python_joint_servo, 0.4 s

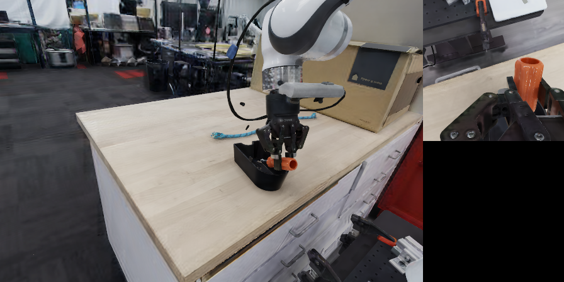R joints -20 -4 33 -140 16 114 17, 352 134 96, -39 13 -91, 26 96 2, 30. Camera 103 563 385, 68 -56 -47, -59 -80 8
arm.servo_j([-0.347, -0.068, 0.579, -2.448, 0.280, 1.995, 0.295])
arm.gripper.move(0.030)

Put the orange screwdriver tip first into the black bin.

arm.servo_j([-0.345, -0.050, 0.587, -2.468, 0.246, 2.048, 0.315])
arm.gripper.move(0.006)
